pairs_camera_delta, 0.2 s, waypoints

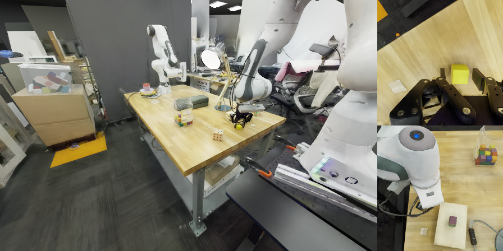R 336 6 867, 4 87 50, -100 6 -3, 50. Camera 461, -3 -87 -49

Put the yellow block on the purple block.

rotation rx=+0.0 ry=-0.6 rz=+0.1 grip=-40
